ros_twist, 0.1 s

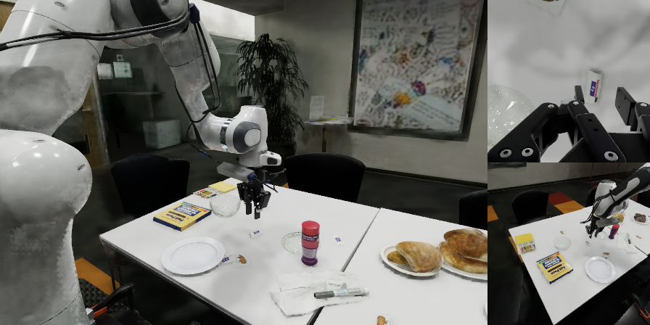R 603 14 91, -4 1 -100, 29 96 0, 39. Camera -108 -440 509, 79 54 -28, 56 -83 -3

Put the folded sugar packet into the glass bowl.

twist: {linear: {x: 0.017, y: 0.004, z: -0.036}, angular: {x: -0.02, y: -0.02, z: -0.05}}
gripper: {position: 0.039}
